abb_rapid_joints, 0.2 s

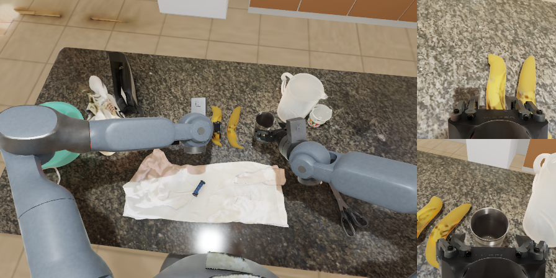R joints -141 -39 85 115 111 -5 40, 554 -136 93, 68 22 -70, 31 -95 1, 86. L joints 148 54 -98 -104 -143 1 -55, 551 66 51, 49 -11 -86, 4 -99 15, 46. Camera 122 31 886, 41 4 -91, 11 -99 0
T_ROB_R: MoveAbsJ [-141.0,-38.7,84.9,114.7,111.4,-5.3,39.7], vmax, fine, tool0;
T_ROB_R: g_MoveTo 86.4;
T_ROB_L: MoveAbsJ [148.3,54.2,-97.9,-103.7,-143.2,0.5,-55.0], vmax, fine, tool0;
T_ROB_L: g_MoveTo 46.2;

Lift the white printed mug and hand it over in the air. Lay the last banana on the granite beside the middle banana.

T_ROB_R: MoveAbsJ [-136.4,-32.5,84.0,119.9,110.6,-10.7,37.7], vmax, fine, tool0;
T_ROB_R: g_MoveTo 90.3;
T_ROB_L: MoveAbsJ [144.8,49.2,-100.4,-111.9,-147.5,-6.6,-62.7], vmax, fine, tool0;
T_ROB_L: g_MoveTo 46.8;
